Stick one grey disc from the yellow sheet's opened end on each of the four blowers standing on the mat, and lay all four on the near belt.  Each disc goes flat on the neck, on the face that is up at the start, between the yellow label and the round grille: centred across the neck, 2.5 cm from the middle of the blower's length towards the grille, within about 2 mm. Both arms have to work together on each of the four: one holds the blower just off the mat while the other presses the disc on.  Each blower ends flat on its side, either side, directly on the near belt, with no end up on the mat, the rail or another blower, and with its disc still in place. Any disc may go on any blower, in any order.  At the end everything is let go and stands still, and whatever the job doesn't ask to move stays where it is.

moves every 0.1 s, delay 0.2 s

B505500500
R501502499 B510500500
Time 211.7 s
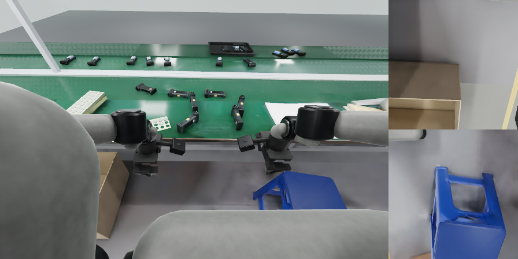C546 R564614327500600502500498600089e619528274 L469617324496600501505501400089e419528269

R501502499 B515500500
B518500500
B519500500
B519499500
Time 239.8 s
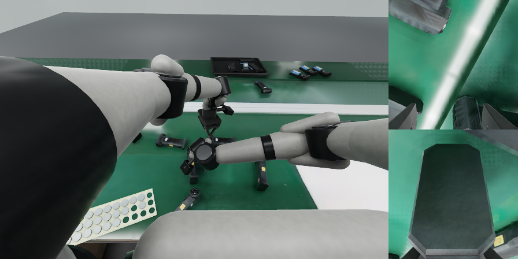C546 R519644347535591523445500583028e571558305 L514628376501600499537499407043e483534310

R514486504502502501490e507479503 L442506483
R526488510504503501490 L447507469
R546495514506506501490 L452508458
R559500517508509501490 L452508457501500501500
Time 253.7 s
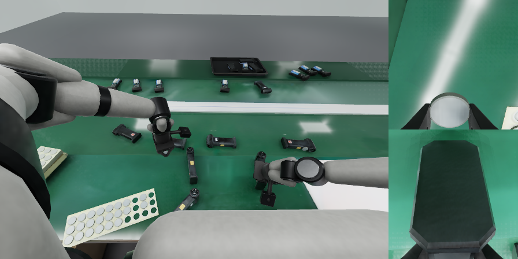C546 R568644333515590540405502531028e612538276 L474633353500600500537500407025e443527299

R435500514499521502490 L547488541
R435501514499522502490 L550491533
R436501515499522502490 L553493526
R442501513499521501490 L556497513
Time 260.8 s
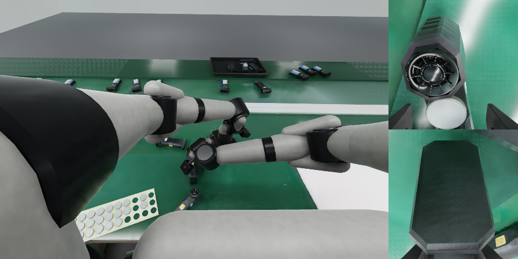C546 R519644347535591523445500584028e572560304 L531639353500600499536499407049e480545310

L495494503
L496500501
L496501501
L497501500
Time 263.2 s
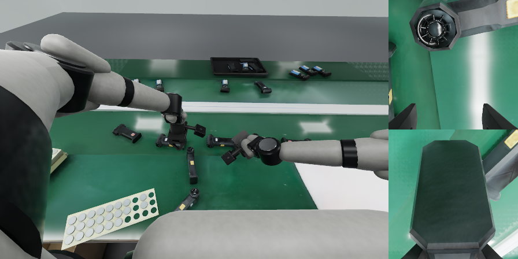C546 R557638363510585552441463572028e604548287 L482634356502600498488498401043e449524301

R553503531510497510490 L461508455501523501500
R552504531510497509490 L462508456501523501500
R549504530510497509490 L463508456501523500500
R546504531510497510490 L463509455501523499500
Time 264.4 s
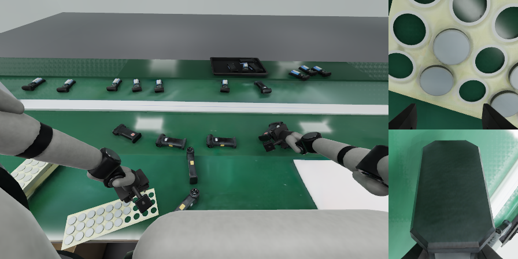C546 R600651393485564575448430549028e596566292 L447653311501600499425500434043e427522282

R493506499e498510497 L497501497
R494505498 L494502492
R494503498 L499501497
R497500500
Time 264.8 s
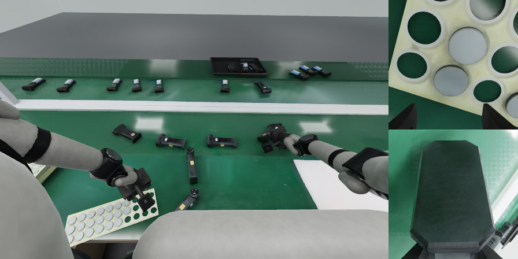C546 R600653394485563576449429548028e593569293 L448653314501600501425502434043e426524281

hold
R497501500
R498500500
hold
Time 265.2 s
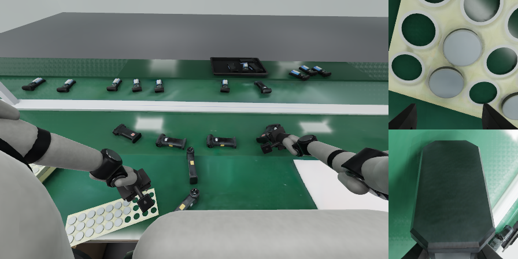C546 R599653393484563576449429549028e593569293 L448653313500600501424501435043e426524281

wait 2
R499501500500500501517 L502505499
R500501500500500501517 L504510498
R499500500500500500516 L504513498
Re504505494 L504514500
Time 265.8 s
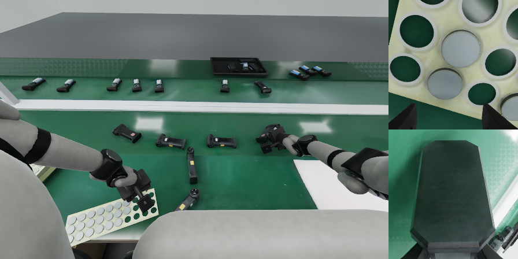C546 R599653393483563576450428549034e593569292 L448654312500600500424500435043e425525281

Re504506493 L502511502e495513498
R504501499 L502509504e494512497
R507505492 L499505501
R509503491 L495503496
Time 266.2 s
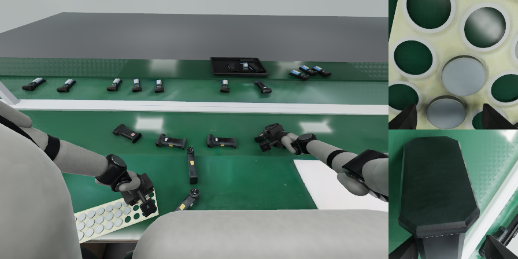C546 R597652395482562576450427547043e594570292 L450658312501600500423501436043e425529283

R512501489 L496501499
R511499490e513504485 L497500501
R511490490e520500479 L497500501
R512485488 L497500501
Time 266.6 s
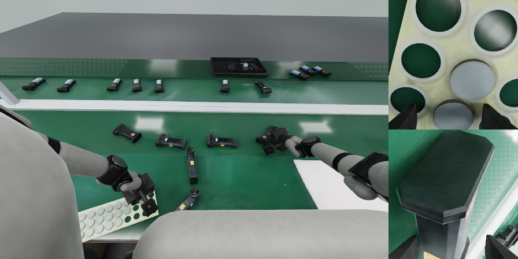C546 R602653390483563576449428548044e598569288 L451659312501600500423501436043e425530282

R513479489 L498500501
R511474493 L498500501e496503496
R505479496 Le495503496
R503486497
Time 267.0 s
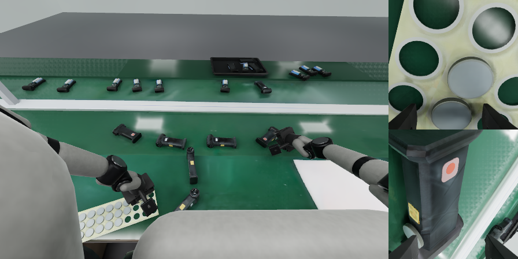C546 R605647387483563576450428548044e604567282 L450659312500600500424501435043e425530282

R501493499 L503501499
R498498499 L503500501
R497500500
R497500500
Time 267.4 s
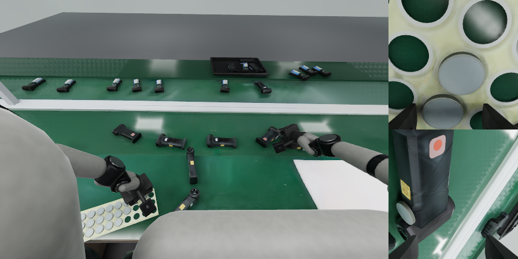C546 R607642386483563576450428548044e608562280 L449659312500600500424500435043e424531281

R497500500
R497500500
hold
hold
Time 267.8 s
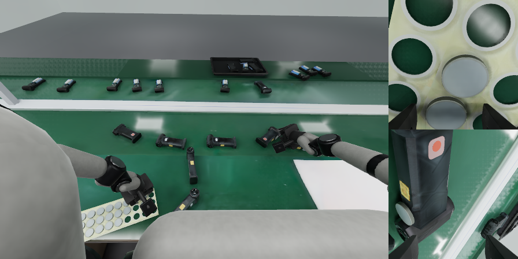C546 R607642386483563576450428548044e608562280 L449659312500600500424500435043e424531281

hold
hold
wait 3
R492499494499500499511 L500500500500500500495
R484498488498500498511 L500500500500500500495
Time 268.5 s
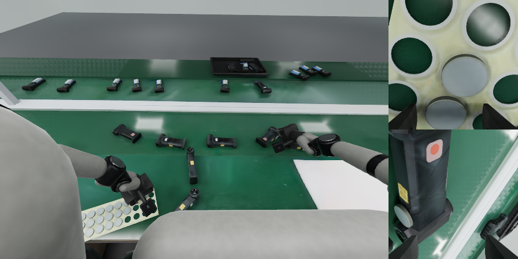C546 R606642386483563576450428548044e609562279 L449659312500600500424500435043e424531281

R474499480497499497506 L500500500500500500492
R472500475496499496500 L500500500500500500492
R463499468494499495500 L500500500500500500492
R456496464493500493500 L500500500500500500492
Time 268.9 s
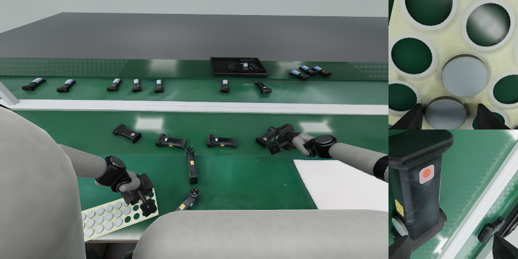C546 R598640382485565575447431550053e612558276 L449659312500600500424500435034e424531281

R450495461493500493500 L500500500500500500492
R450492465494499493500 L500500500500500500492
R452491466494499492500 L498497500500500500492
R451492465494499493500 L497493500500500500495
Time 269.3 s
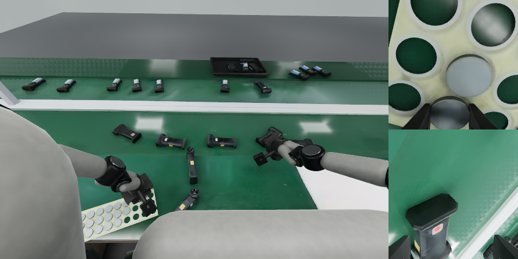C546 R579640366491574567442441557053e615552271 L449659312500600500424500435025e424531281

R448492465494499494500 L497487499500500500495
R448493466495499493500 L497482501500500501506
R443492466495498494500 L500474505500498501500
R442492466494498495500 L502467507500495500500
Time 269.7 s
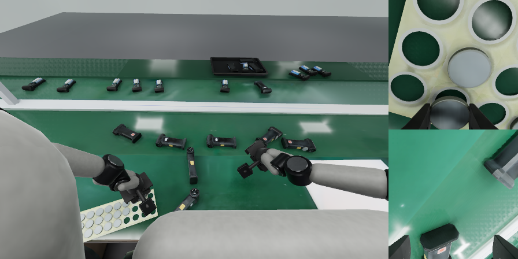C546 R561639350501580559437454563053e615551270 L449656312500600500424501435025e423528279

R443491467495498495500 L511469521501485499500
R442490468495498495500 L517476533501476500500
R440491466495498495500e467521532 L523481541501472500500
R440490468495498495500e459519537 L528484539499471499500
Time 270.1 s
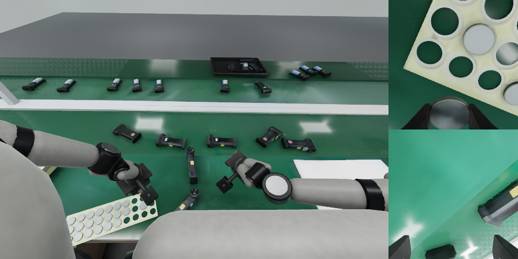C546 R541637334509586551432468566053e608558276 L450645317500600500435500424025e422522276

R441490470496498494500 L530486537499470499500
R441489471497498494500 L530486537499471500500
R439491466495497495500 L531486536499471499500
R440487471497496494500 L531487538499471499500
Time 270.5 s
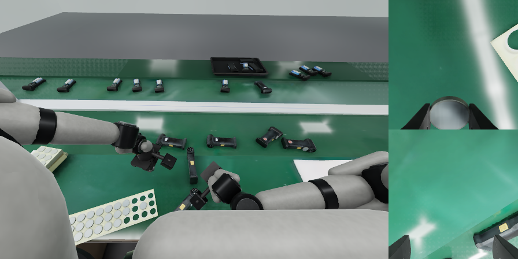C546 R520635317517589542431481569053e591564289 L459637334499600501473501404025e425524282

R438481480500496495500e385451537 L527488536499472500500
R438485472498495495500e405471511 L527489533499474500500
R452491476499495497500 L524492525499479499500
R469493481498498497500 L520492519499484499500
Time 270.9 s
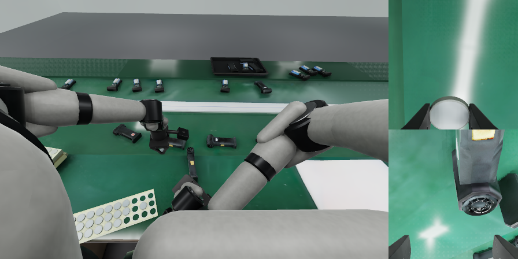C546 R497632302525591534428494569053e552550307 L470630353499600501519501402025e432529293

R480493483498499497500 L515492512499489499500
R478490485499499498500 L512492509500492500500
R485493491 L507495504500496500500e509495505
R494495497 L504497499
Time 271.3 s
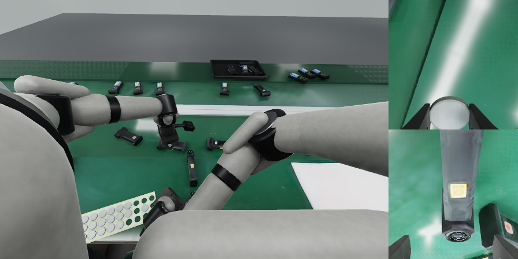C546 R490642295529591531427499569053e538558303 L475638357500600500535500406025e439541297

R498496500 L502497499
R500498501 L502498500
R500498501 L502499500
R500498501 L502499500
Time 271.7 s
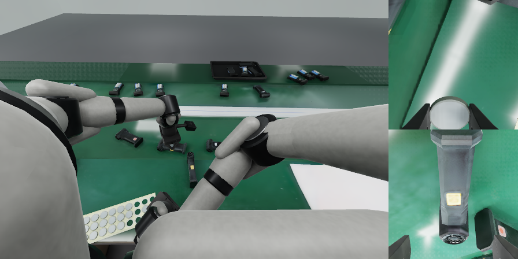C546 R489643292529591530428500569053e537559300 L478639357500600500537500407025e443543298

hold
hold
hold
hold
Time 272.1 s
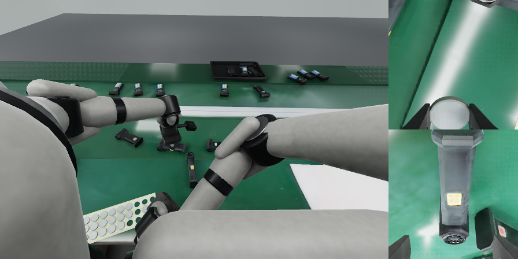C546 R489643292529591530427500569053e537559300 L479639357500600500537500407025e443543298

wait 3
R500504501
R500510501
R500522501
R498531500
R500532500
R501529498e500516491
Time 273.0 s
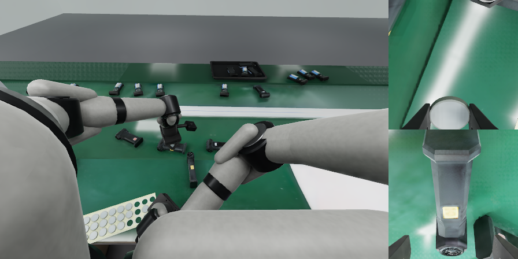C546 R488649293529590531428500569053e537563299 L479639357500600500537500407025e443543298

R499519498e497508494
R498511498
R495503498
R496500500
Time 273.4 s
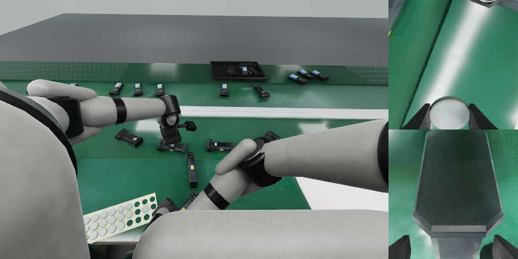C546 R490660293531590531428501570053e538570295 L479639357500600500537500407025e443543298

R497498501
R497498501
R497498501
R497498501
R498498500
R499498500
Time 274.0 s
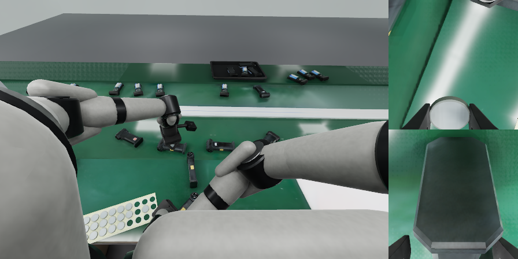C546 R489660293530590531428500569053e538571295 L479639357500600500537500407025e443543298

hold
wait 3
R500499500500501500460
R500499500500501500460
R500499500500500500461
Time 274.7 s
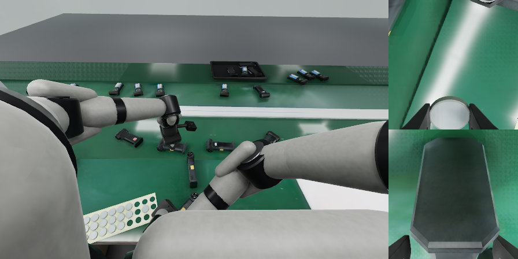C546 R489660293530590531428500569047e538571295 L479639357500600500537500407025e443543298

R500498501500500500473
R500498501500500500473
R500498500500500500473
hold
